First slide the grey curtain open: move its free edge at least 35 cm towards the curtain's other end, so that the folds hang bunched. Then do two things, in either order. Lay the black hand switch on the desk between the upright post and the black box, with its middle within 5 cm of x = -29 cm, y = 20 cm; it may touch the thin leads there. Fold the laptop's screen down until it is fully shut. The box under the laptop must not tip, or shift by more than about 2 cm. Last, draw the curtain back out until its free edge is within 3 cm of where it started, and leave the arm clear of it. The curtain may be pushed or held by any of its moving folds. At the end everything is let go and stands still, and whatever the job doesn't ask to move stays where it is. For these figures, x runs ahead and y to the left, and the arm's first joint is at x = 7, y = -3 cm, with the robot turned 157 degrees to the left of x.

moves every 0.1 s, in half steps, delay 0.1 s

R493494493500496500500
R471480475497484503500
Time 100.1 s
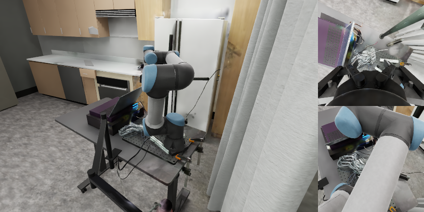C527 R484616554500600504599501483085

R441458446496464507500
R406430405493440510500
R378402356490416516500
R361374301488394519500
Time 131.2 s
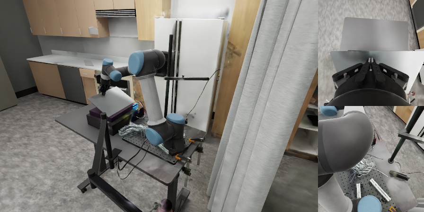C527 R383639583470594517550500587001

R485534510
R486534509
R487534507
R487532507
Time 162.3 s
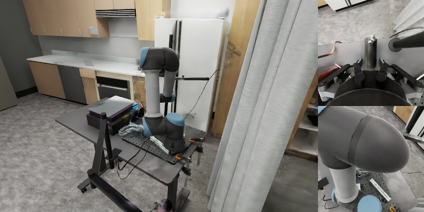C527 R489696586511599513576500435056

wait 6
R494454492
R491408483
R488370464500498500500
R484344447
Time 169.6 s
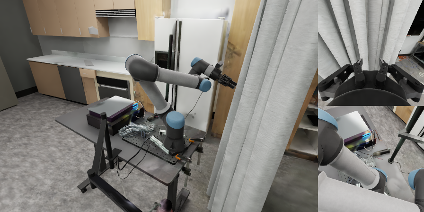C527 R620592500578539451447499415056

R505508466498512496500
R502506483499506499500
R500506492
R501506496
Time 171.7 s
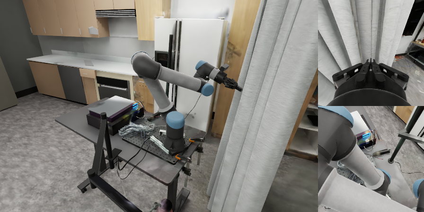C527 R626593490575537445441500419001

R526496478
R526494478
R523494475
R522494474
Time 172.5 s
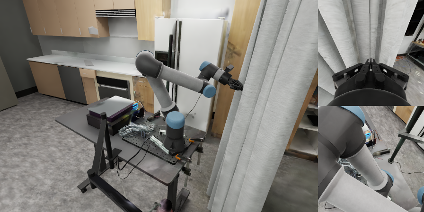C527 R631593484575537445441500419001

R506496476
R504496479
R501496479
R498496479
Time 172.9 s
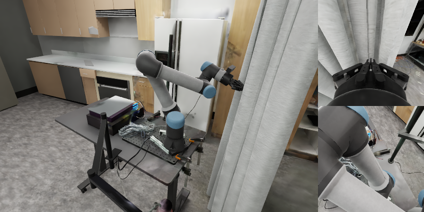C527 R632593482575537445441500419001

R498496479
R497496477
R495496476
R492496473
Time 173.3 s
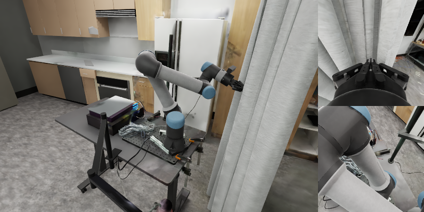C527 R632593479575537445441500419001

R492496470
R491496469
R491496469
R492496468
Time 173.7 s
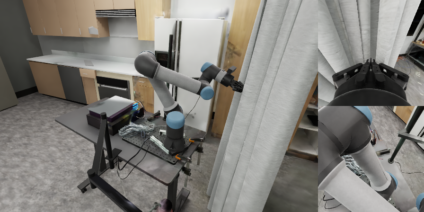C527 R631593476575537445441500419001

R493496466
R495496465
R496496466
R498496465
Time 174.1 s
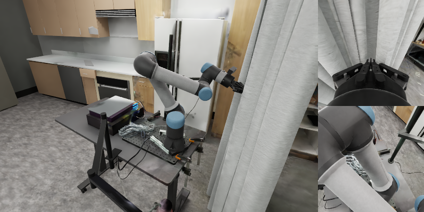C527 R630593472575537445441500419001

R499496466
R499496466
R499496466
R501496467
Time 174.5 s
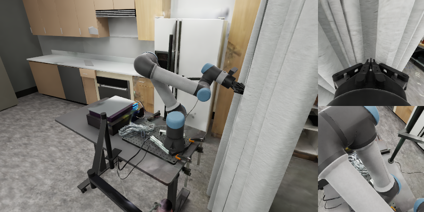C527 R630593469575537445441500419001

R502496466
R502496466
R503496467
R505496466
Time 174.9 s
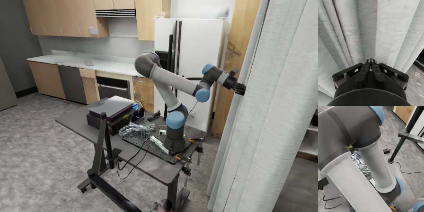C527 R630593465575537445441500419001

R506496467
R508496466
R506496467
R509496467
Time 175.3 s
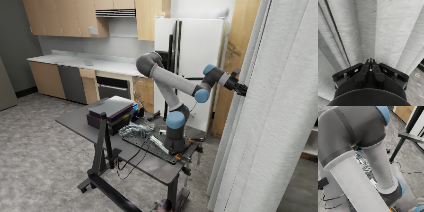C527 R631593461575537445441500419001

R509496467
R512496467
R511496471
R512496470
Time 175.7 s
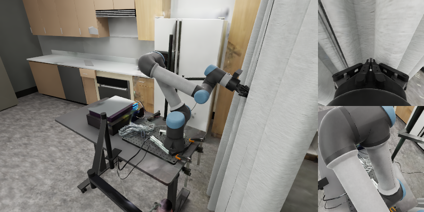C527 R632593457575537445441500419001

R512494470
R512494470
R513494471
R513494471
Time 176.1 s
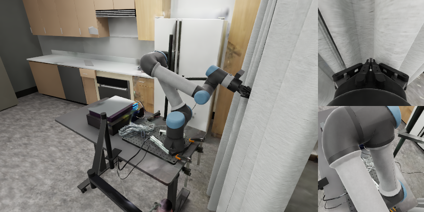C527 R634594454575537445441500419001

R512494473
R512494473
R511494477
R509494479
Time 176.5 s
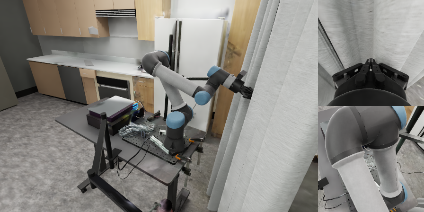C527 R635594451575538445441500419001

R509494481
R508494483
R508494483
R508494483
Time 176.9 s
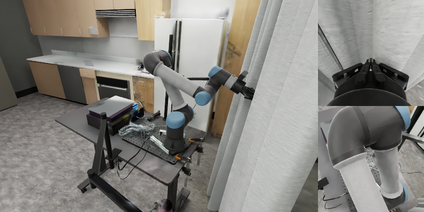C527 R636594449575538445441500419001

R508494483
R507492484
R507492484
R507492484
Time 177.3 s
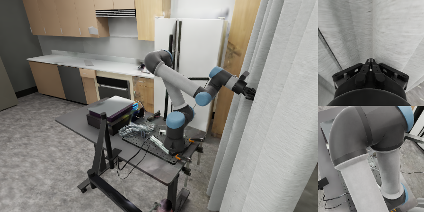C527 R637594447575538445441500419001

R507492484
R507492484
R507492484
R507492484
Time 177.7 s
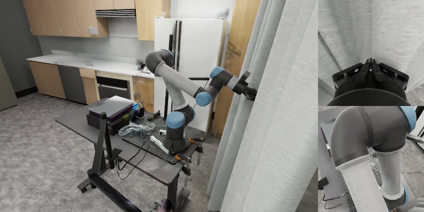C527 R638594446575538445441500419001

R505492486
R504492487
R504492487
R500500500500500500499
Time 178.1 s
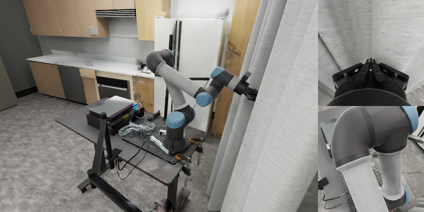C527 R638594445575538446441500419001

hold
hold
hold
R478464523500500500540
R457428545500500500540
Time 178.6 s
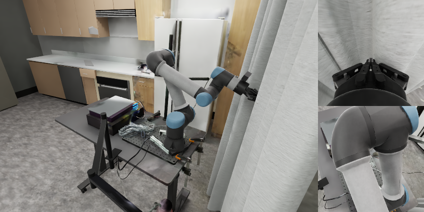C527 R638594445575538446441500419001

R437392567500500500540
R421368583499500499540
R435390568499500499540
R431384572499500499540
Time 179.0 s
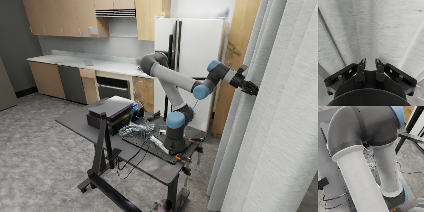C527 R632584452575538446441500419036

R428378575500500497540
R423366584500500497540
R437390570500500497529
R431384572500500497514
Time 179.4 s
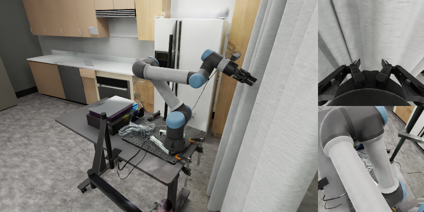C527 R624570460575538445441500419076

R450414552
R464438538
R478460523
R488476513
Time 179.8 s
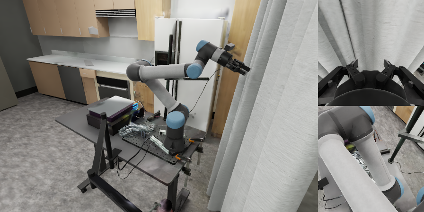C527 R618560467575538445441500419085

R493486507
R496490504
R497492503
R499494501
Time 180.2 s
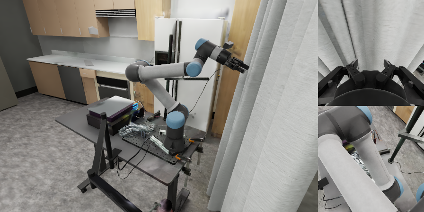C527 R617558468575538445441500419085

hold
hold
hold
hold
